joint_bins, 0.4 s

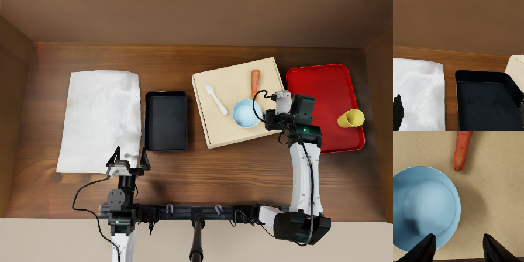R joints -10 90 78 -51 -14 -12, 380 -270 201, 47 18 -87, 14 -98 -13, 41. L joints 2 1 1 -5 2 -6, 243 242 184, 100 -4 -8, -3 -99 12, 95. Camera 154 0 1056, 18 0 -98, 1 -100 0

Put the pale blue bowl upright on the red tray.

135 144 117 155 131 133 108 128 128 128 128 128 128 255
